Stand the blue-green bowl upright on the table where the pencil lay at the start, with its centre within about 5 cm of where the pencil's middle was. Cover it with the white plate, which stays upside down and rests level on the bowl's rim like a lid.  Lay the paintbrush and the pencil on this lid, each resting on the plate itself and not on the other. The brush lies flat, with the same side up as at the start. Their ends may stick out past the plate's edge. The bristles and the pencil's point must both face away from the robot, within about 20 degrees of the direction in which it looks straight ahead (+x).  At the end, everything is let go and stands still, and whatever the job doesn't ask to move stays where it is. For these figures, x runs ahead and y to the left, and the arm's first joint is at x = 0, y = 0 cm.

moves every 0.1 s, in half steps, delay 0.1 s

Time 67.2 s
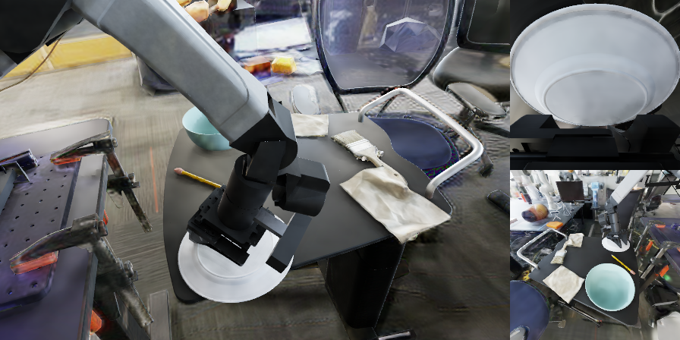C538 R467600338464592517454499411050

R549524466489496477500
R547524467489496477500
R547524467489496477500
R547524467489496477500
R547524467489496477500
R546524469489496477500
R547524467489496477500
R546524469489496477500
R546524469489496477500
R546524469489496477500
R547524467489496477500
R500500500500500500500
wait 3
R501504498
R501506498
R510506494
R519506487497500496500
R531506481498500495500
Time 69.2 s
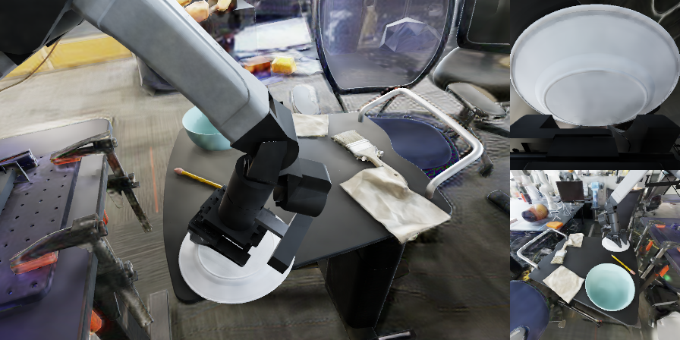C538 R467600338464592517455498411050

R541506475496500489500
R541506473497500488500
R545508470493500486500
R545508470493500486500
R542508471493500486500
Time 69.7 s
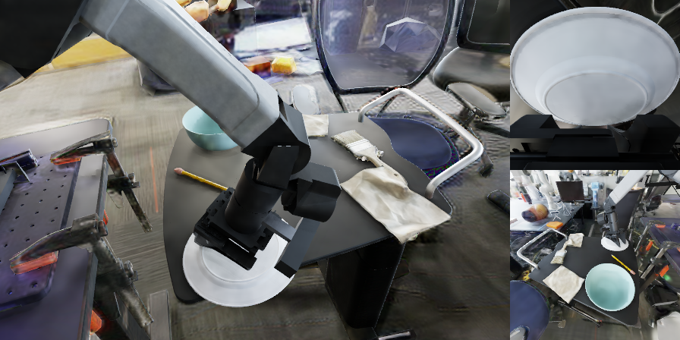C538 R470599336463591517455498411050

R542508471493500486500
R536510475493500486500
R537510473493500486500
R537510473493500486500
R538510471493500486500
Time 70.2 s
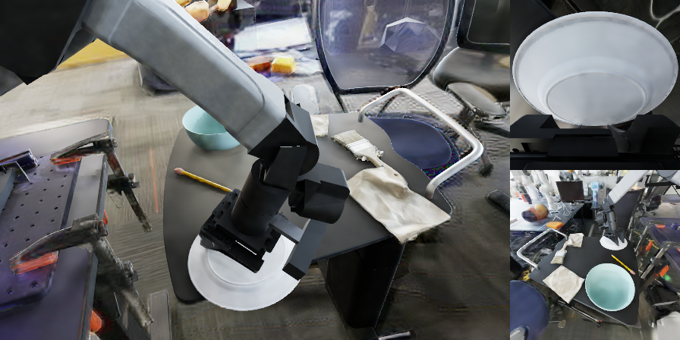C538 R472599335464592517455499411050

R537510473493500486500
R532510475493500488500
R528510478494500488500
R527510480494500488500
R525510481494500488500
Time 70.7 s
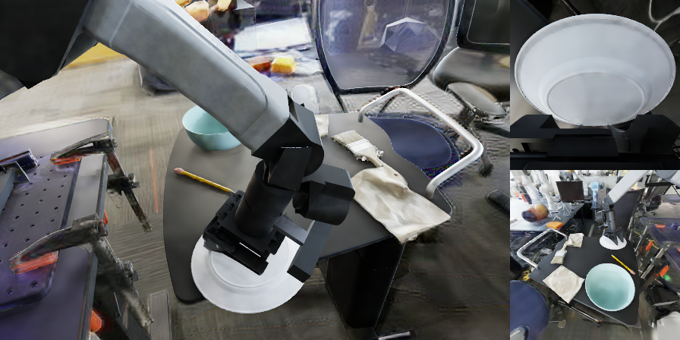C538 R474599334465592517454499411050

R525510481494500488500
R525510481494500488500
R524510482494500488500
R523510484494498488500
R520510485494498490500
R519510487495498491500
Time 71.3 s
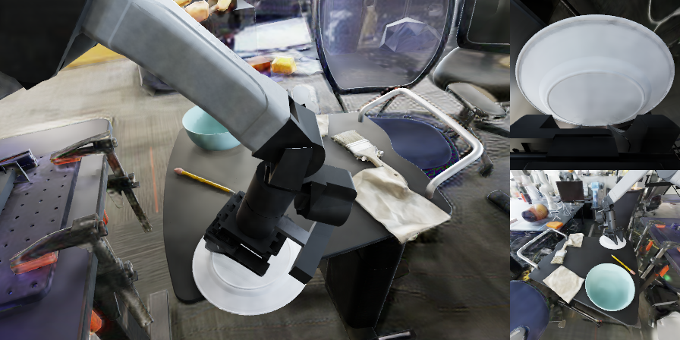C538 R475599333466593516454499411050

R519510487495498491500
R517510488495500491500
R513510491496500494500
R512510493496500494500
R512510493496500494500
R512510493496500494500
R512510493496500494500
R512510493496500494500
R512510493496500494500
R512510493496500494500
R512510493496500494500
R512510493496500494500
R507506494496500494500
R502502496496500494500
R511490496496500489500
R520478496496500485500
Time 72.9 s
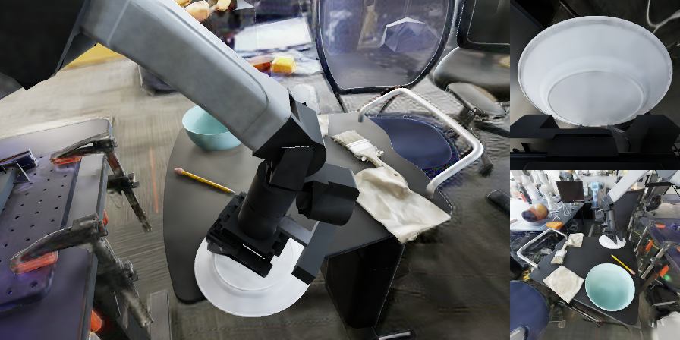C538 R476599333468593516454499411050

R528464498497500483500
R537452497496500480500
R550426497501500474500
R558402499508500469500
R558398494525502470500
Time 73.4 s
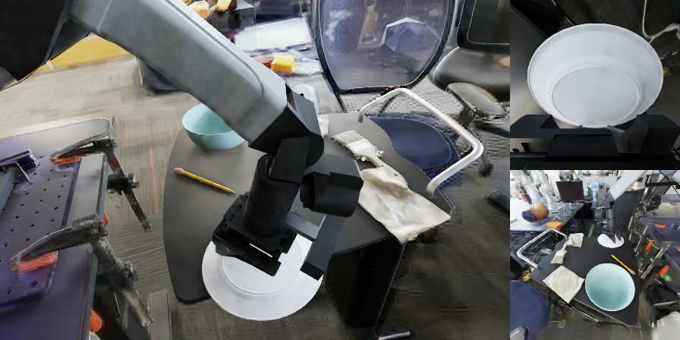C538 R481599331477597512455500411050

R549398494541502475500
R538414494552502478500
R528426498560500482500
R523434502562496481500
R521440508563494479500
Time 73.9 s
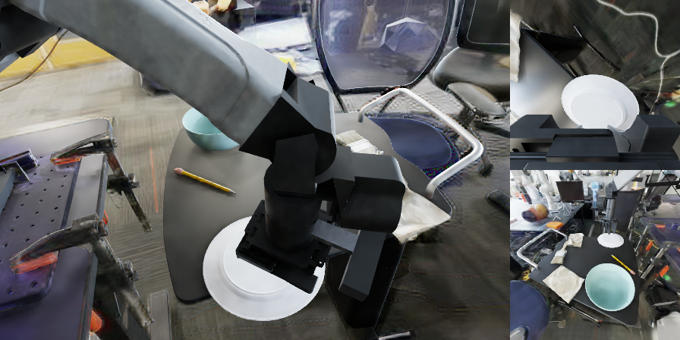C538 R494591321500596528454524415050

R520454509562498476500
R515462510561502478500
R521466508559506477500
R529464505558510475500
R534464503558514472500
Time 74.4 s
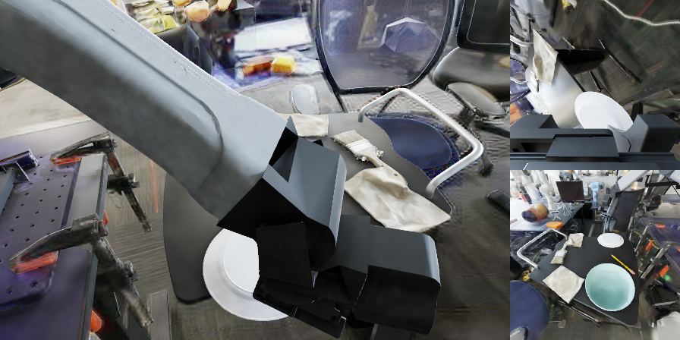C538 R502591313521584550458554427050

R537462502556518471500
R535462501558520472500
R528468502558522476500
R516478503562522481500
R509484504565522484500
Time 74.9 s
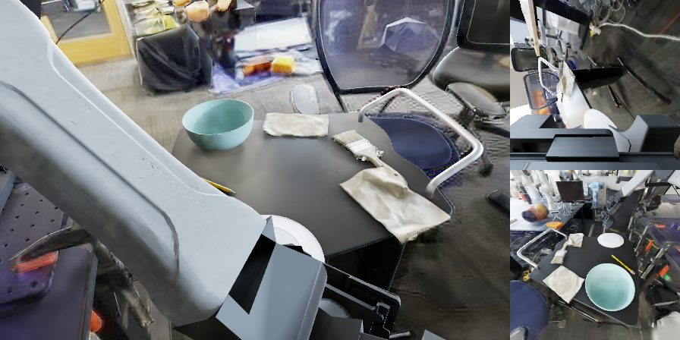C538 R512592304547564561465577446050

R496484503567518485500
R489482499569516484500
R478484500570506482500
R469486501568498482500
R470478512555492486500
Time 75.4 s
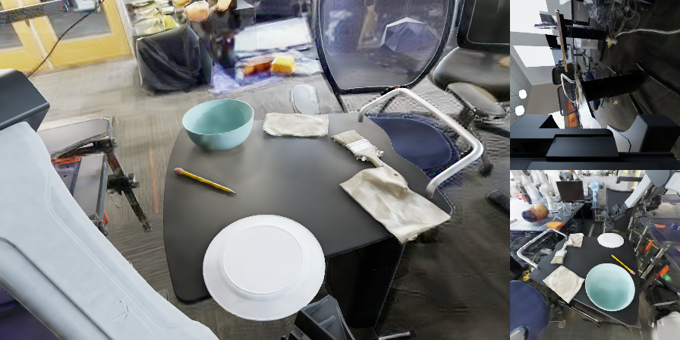C538 R513599298565538566471593476050

R471478524548484492500
R477474534541478493500
R483478532537474493500
R484474530529478498500
R483472532528478502500
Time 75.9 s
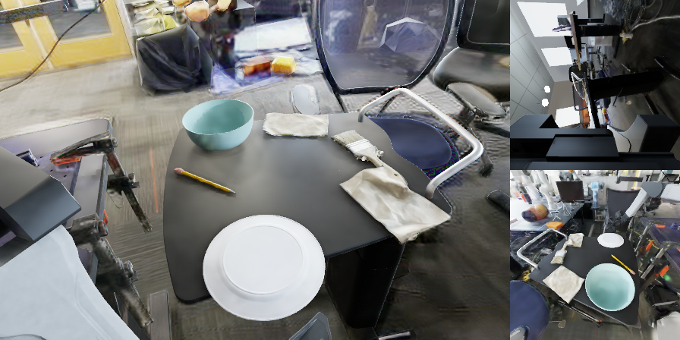C538 R511604297567520572480598491050

R483472532527478504500
R485476533525478503500
R483478532526480506500
R478482536527480508500
R480482537525480507500
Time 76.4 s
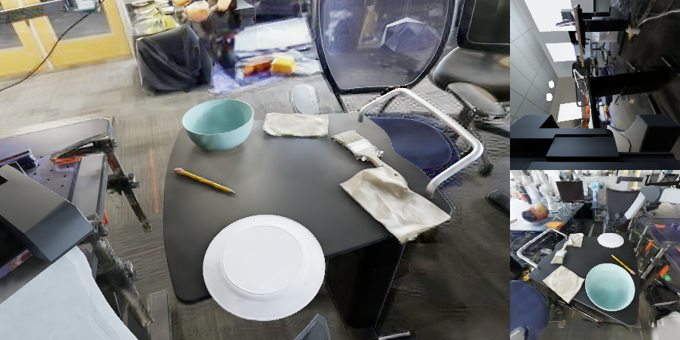C538 R510605297565515575485599494050

R484480534523480507500
R486474533521482508500
R488468530521482508500
R486466529520484509500
R487466527520484509500
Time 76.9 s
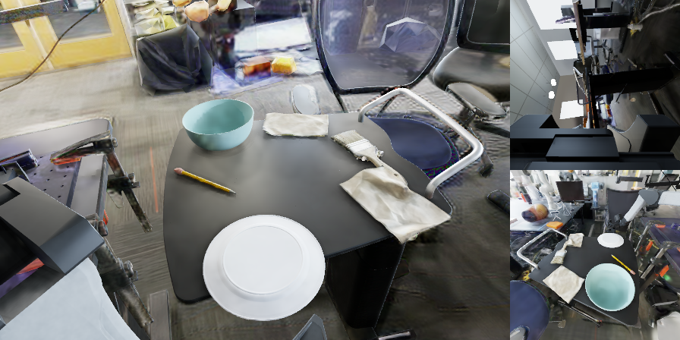C538 R510607298563513576486599495050

R486468529520484509500
R488470525519486511500
R490474517515490510500
R495478506511494510500
R496484498507498508500
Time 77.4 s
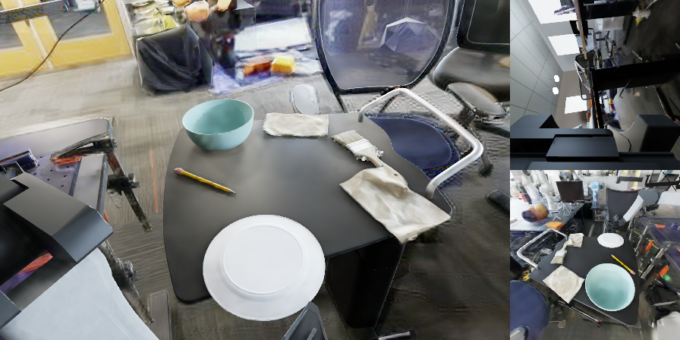C538 R508605302558509581484599501050

R501486494
R503488493
R507490494
R507488494495502496500
R509490495495502496500
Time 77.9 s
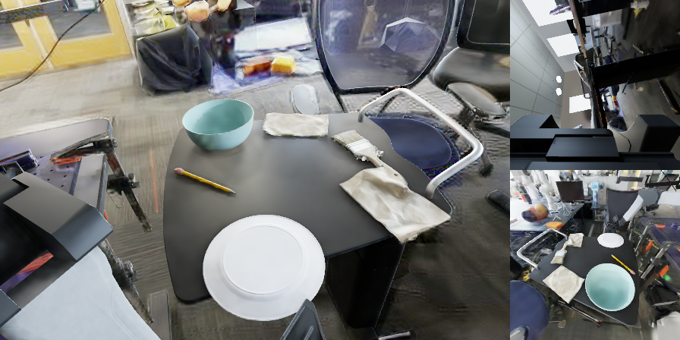C538 R507604303557508582479598505050

R507492494495502496500
hold
R497508501
R496512503
R496512503
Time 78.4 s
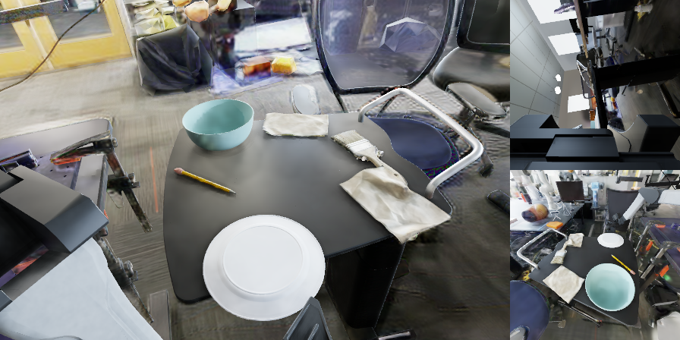C538 R509602302557508582483598503050

R499508502
R499508502
R497508501
R500506500
R500506500
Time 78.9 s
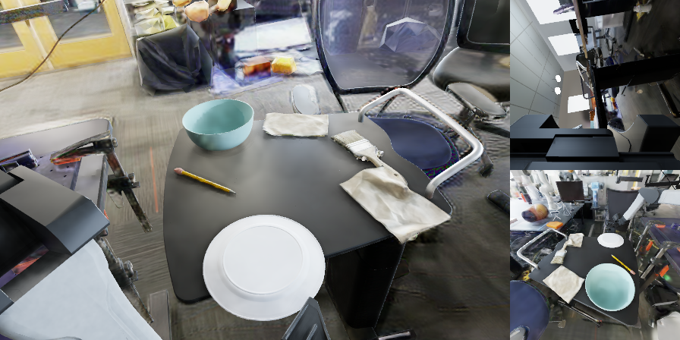C538 R508602302557508582482598503050

R499504502
R504504511502496501500
R508504521502494501500
R512504526502492501500
R511508534502490501500
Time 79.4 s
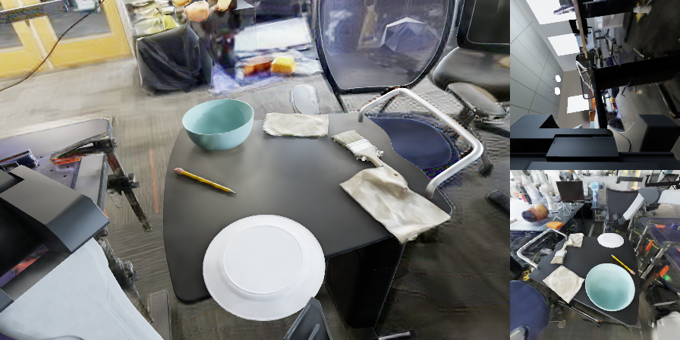C538 R509602302557508582483598502050

R509512537503490504500
R502520538504490506500
R497526539506492507500
R496530536506492507500
R493530528504494506500
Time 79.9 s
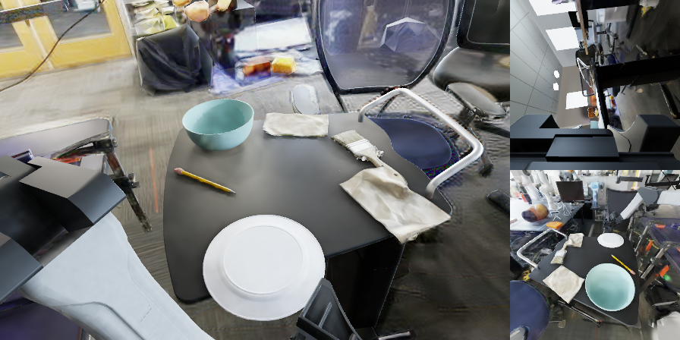C538 R513600307553508585484599500050

R494528526504494506500
R495522524502494505500
R497522525503494504500
R496524527503494504500
R495526529503494504500
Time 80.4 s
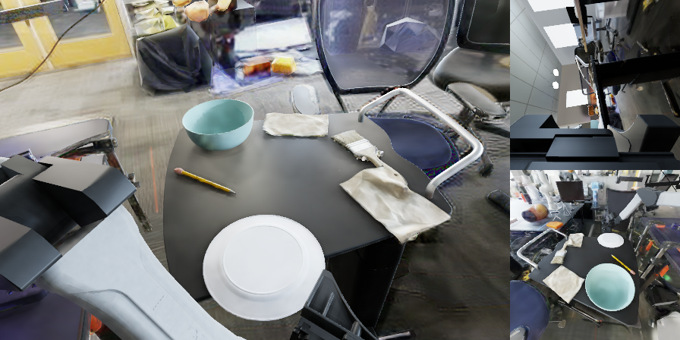C538 R514600311550508586484599500050

R493528525503494504500
R493524519503496504500
R494522513
R492522507
R492522507
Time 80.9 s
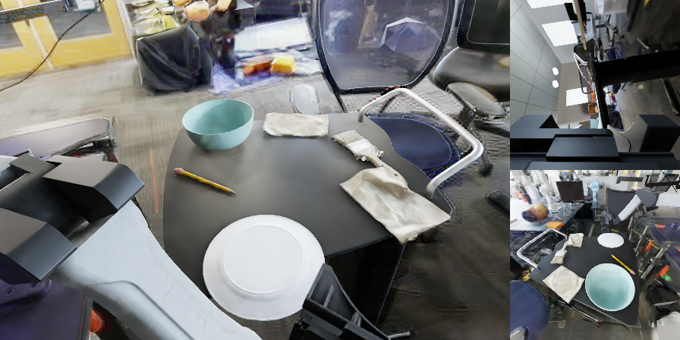C538 R515600313549508587483598500050

R492522507
R491522509
R491520509
R492514507
R498504504
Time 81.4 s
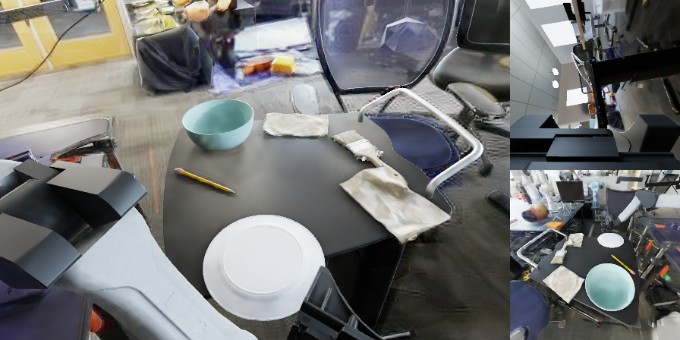C538 R514603314548508587481598501050

R502496501
R503492499
R501494498
R500496500
R500496500
R500496500
R500496500
R500496500
R500496500
hold
R497496501
R495496502
R495496502500498500460
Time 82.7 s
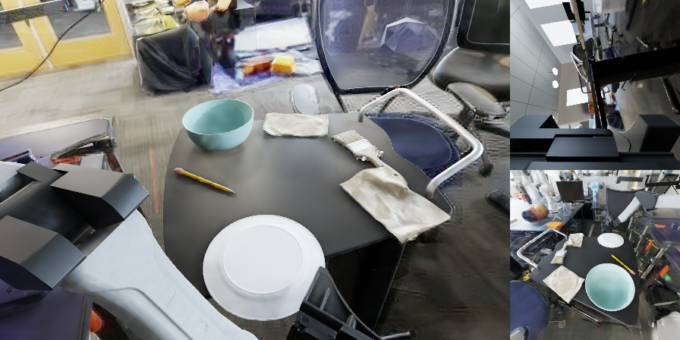C538 R514604314548508587481598501050

R497496501500498500460
R501492498498500499464
R504490497499500497485
R507502499496504500500
R505504498495504502500
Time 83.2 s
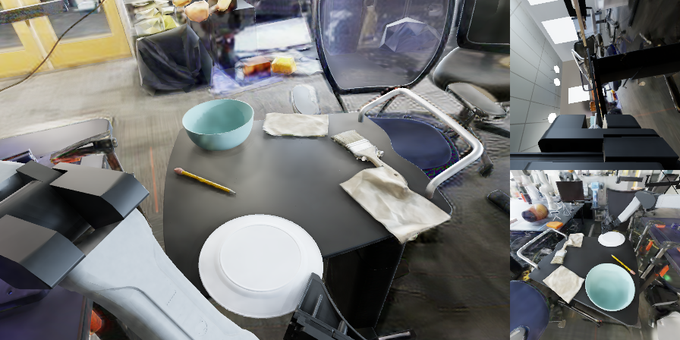C538 R512603315546506589482598503004

R505504498495504502500
R507504499495504502497
R505504498
R505504498
R505502498
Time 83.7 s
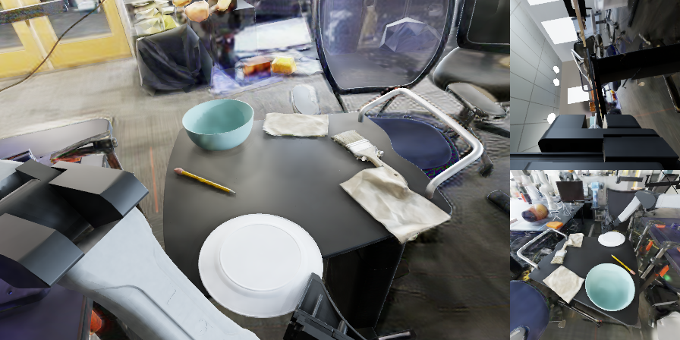C538 R512603315546507588482598502004

R505502498
R505502498
R504502497
R504502497
R504502497
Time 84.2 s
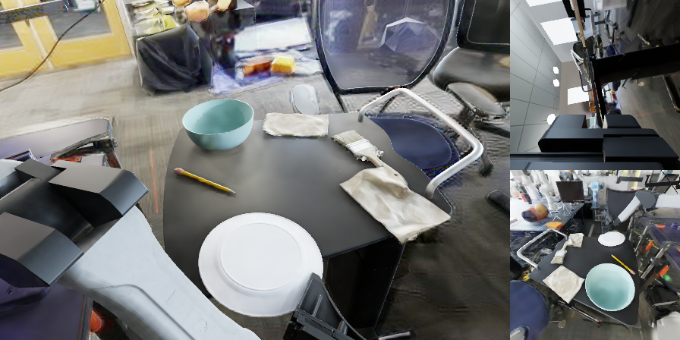C538 R512603315547507588481598502004

R503502499
R503502499
R503502499
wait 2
R505486498
R506472496
R508444497
R506416496
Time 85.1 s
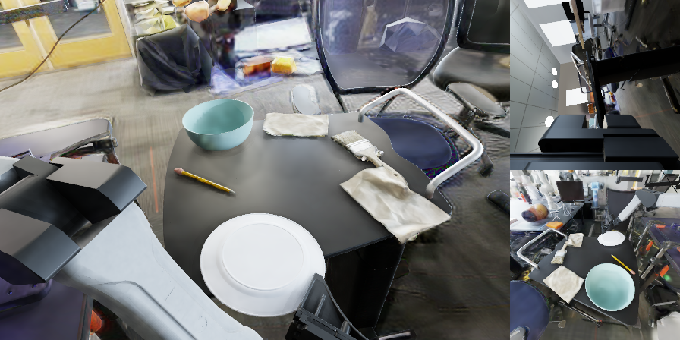C538 R514602314549510587480598499003

R503390499504496495497
R497368501510492494497
R492358516512486493497
R491358529512484493497
R490380555513480495497
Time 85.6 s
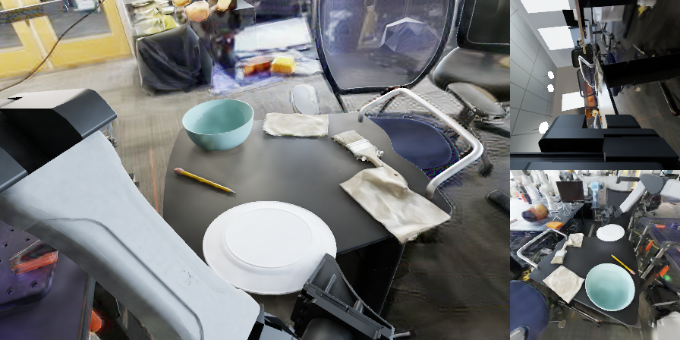C538 R517587314552515584481598494003

R487404578515476501497
R488430581514476502497
R488452587514476502497
R488460587514476502497
R491460580514476502497
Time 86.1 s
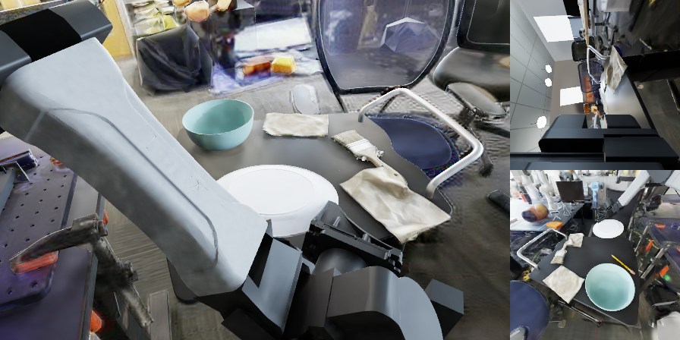C538 R518577327546516587483598491003

R492458582513476500497
R490458586512476497497
R487460583512476497497
R482464584513476500497
R479466587513476500497
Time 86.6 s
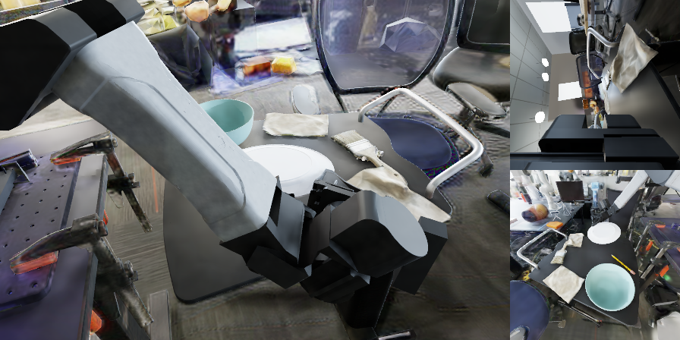C538 R520576344540516590484598489003

R477468582513476502497
R471472586514476502497
R468474587514474502497
R464478580514474502497
R459484582514474504497
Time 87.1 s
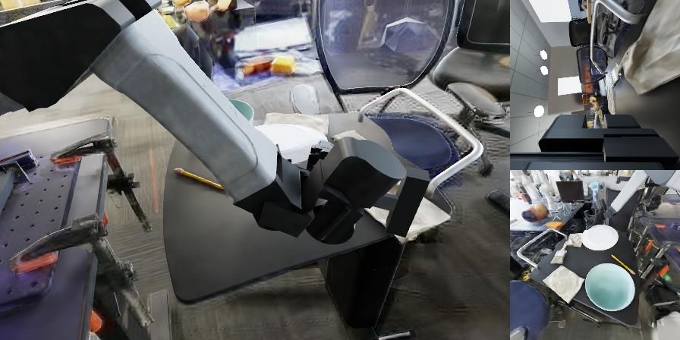C538 R521573361534515593488599489003

R454490584513474506497
R452496579512474508497
R446502581514474509497
R442506581514474509497
R441512574513474510497
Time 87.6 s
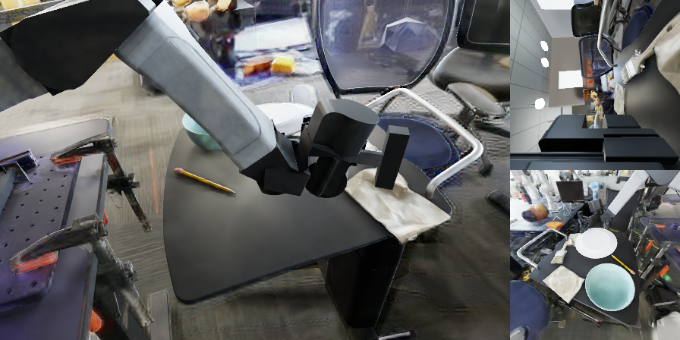C538 R518569379528511595493599491003

R434520575512472512497
R429524575511472514497
R429524570509472513497
R425524571509472513497
R423524570509470513497
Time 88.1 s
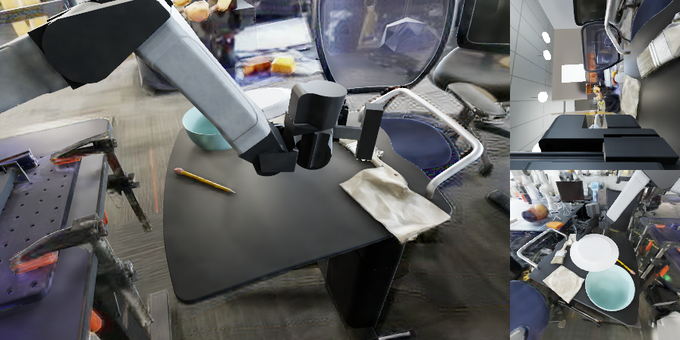C538 R513569395521506598494600495003

R426528558509472513497
R424536553507472514497
R428536545506472512497
R439530531504474511497
R442530524505474509497
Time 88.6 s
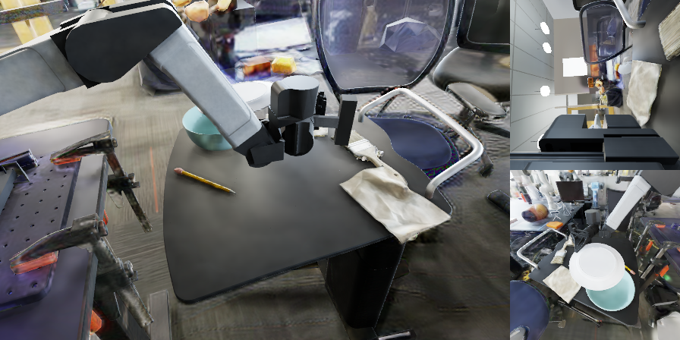C538 R504571408513503599493600498003

R447530519503476508497
R450530516503476508497
R450528516501476507497
R453524511501476507497
R455524507501476507497
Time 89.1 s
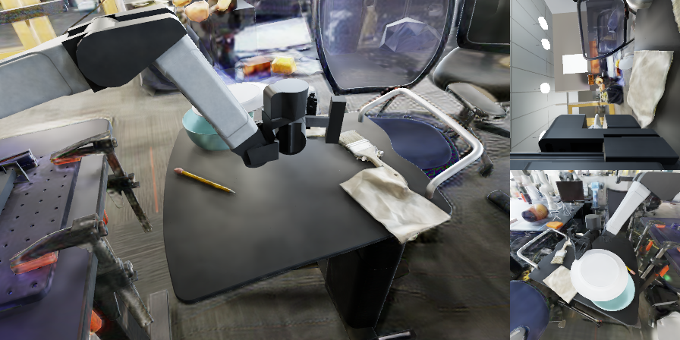C538 R501574413510502600493600498003

R455524505501476507497
R455526505500476509497
R453528506500476509497
R451528506500476509497
R455526501500478509497
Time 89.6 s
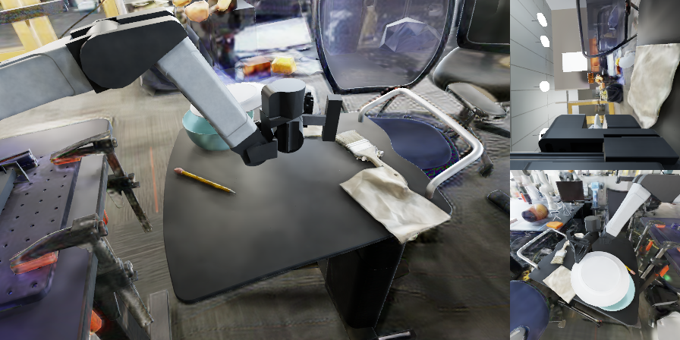C538 R499575416508502600493600499003

R460524496500478509497
R463520494500480509497
R464520492500480509497
R464520492500480509497
R464520492500480509497
R466518493500480509497
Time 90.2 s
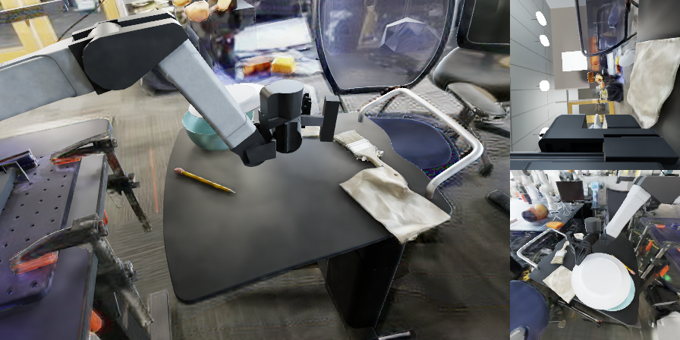C538 R498576417507502600492600499003

R468512494499482506497
R476502495501484503497
R484494497501488498497
R490494498501494498497
R496498500
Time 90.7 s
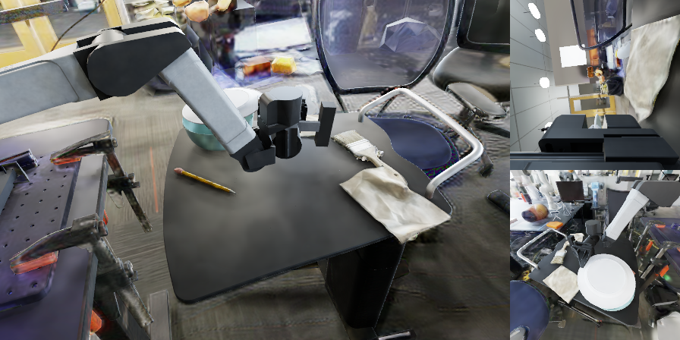C538 R494578416499502600489599498003

hold
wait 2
R498512504500500504497
R497524507500500509497
R497532507499500511497
R497536507499500511497
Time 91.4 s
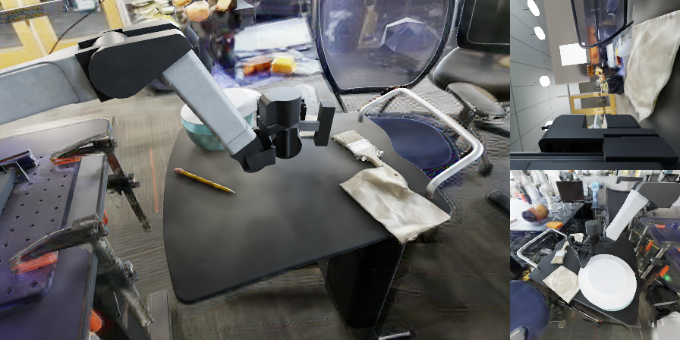C538 R493579416498501600488599498003

R498532504498500508497
R504524502
R506514501
R506508501
R504506500
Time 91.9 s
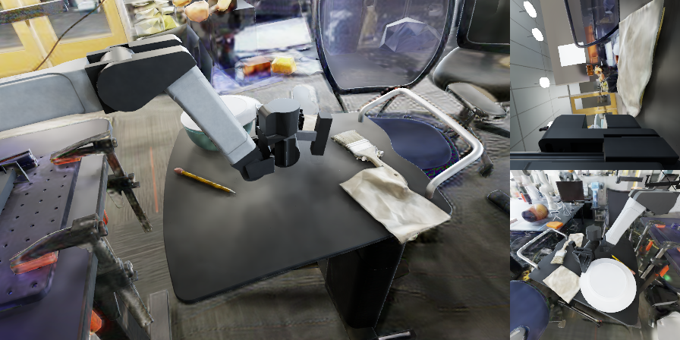C538 R493584417497502600485599498003

R503506499
R503506499
R503506499
R503506499499502502540
R503504499499502502540
R503502499499502502534
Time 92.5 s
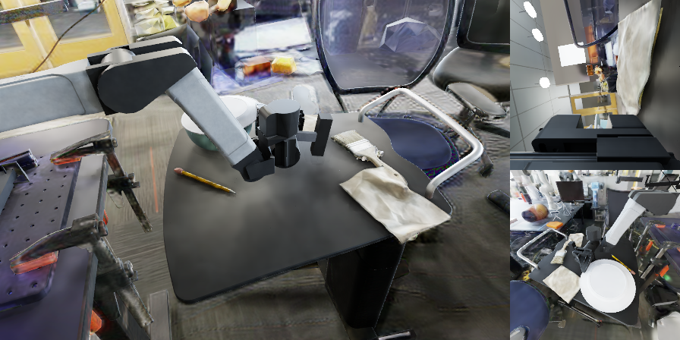C538 R493584417497502600485599498021

R503502499500502500512
hold
hold
hold
hold
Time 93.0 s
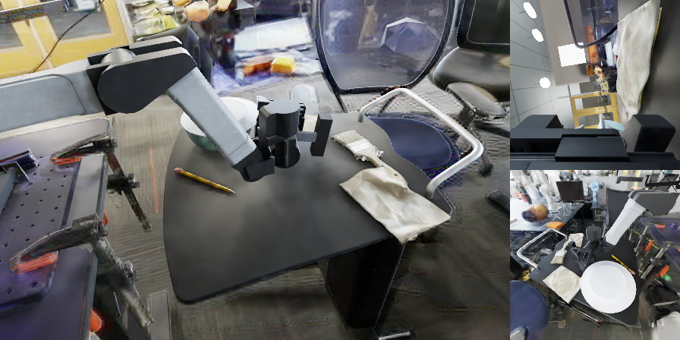C538 R493584417497502600484599498043

hold
R517502501
R530502501
R530502503
R526504501
R523508498497500501500
R523512498
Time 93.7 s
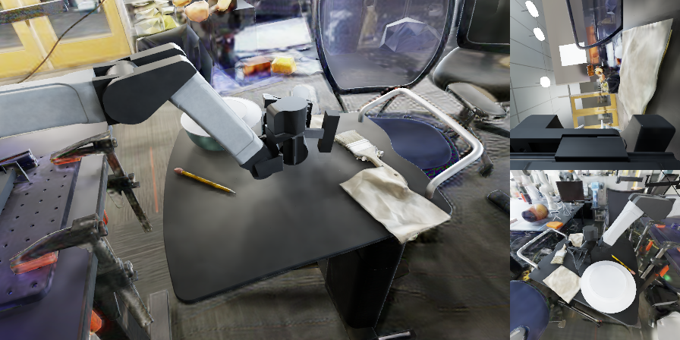C538 R497583419497501600487599499043

R518512495498500499500
R512514497498500495500
R507518499498500490500
R505518503499500488500
R505518503500500487500
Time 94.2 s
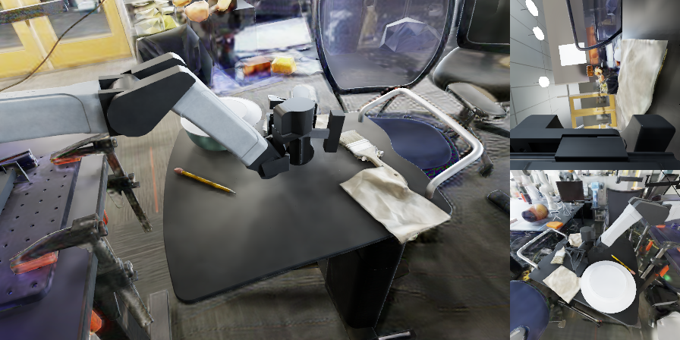C538 R500585420497501600489599498043

R504512502500500491500
R500508500
R499504502499500497460
R500502500499500497460
R500502500499500497471
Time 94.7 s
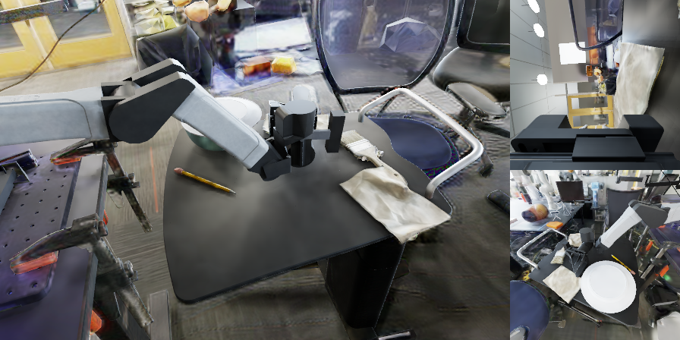C538 R500587420497501600493600498019

R500500500499500497493
hold
hold
hold
hold
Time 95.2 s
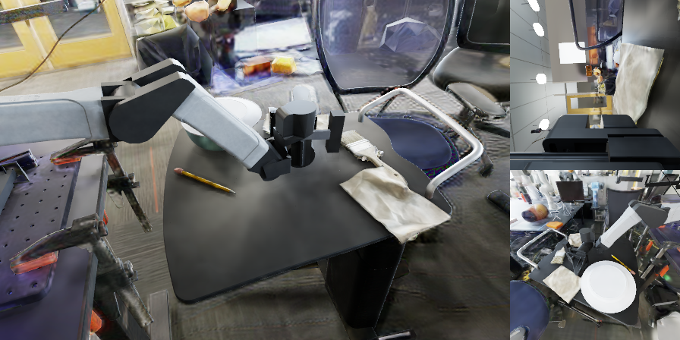C538 R500588420497502600495600498000

hold
R502494501
R502492501
R502492501
R502492501
R504490502
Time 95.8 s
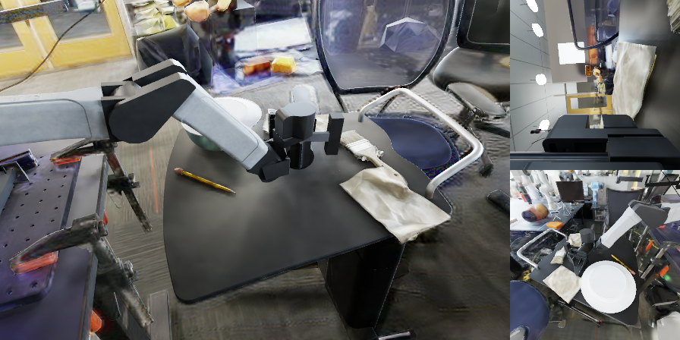C538 R500589420497502600494600498000

R504490502
R504490502
R504490502
R504490502
R504490502
R504490502
R496490500
R485488499
R478488499501498498500
R476490500
R475494501503496495500
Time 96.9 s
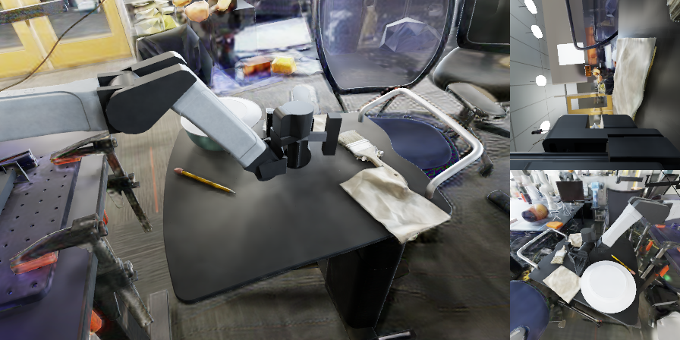C538 R498588419497503600492600497000

R472498502503496495500
R473498505503496495500
R472498507503496495500
R480496506503496495500
R484496506503496495500
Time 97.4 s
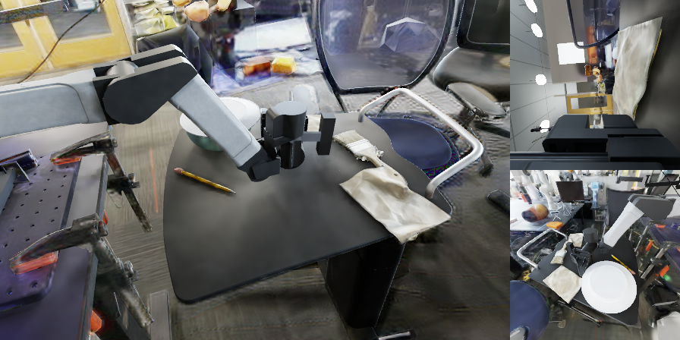C538 R495587419497503600492600497000

R489498504
R489498504
R505496504
R518494504
R537480502498502499500
R546482497496506505500
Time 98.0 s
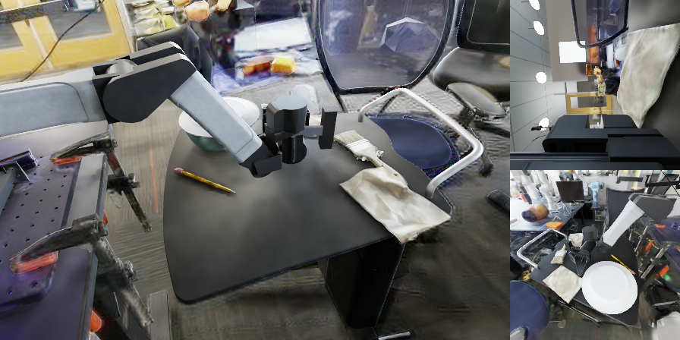C538 R497583420497501600497600499000

R542480482486518516500
R547456471480528515500
R557448469477538502500
R567448476476544484500
R567478485473544472500
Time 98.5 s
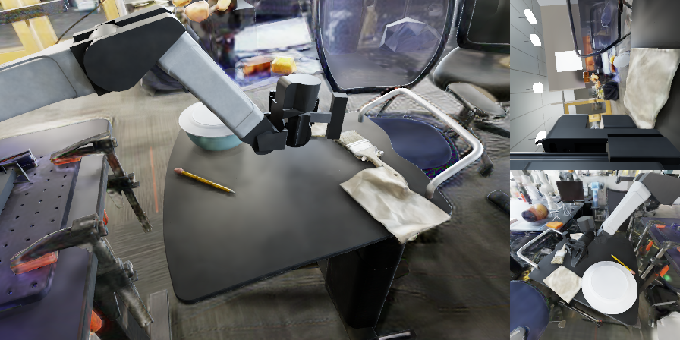C538 R503574419508509599493599491000

R556516489470542475500
R553550492467540476540
R549562490465538477540
R550558488461536475540
R548544492460532472521
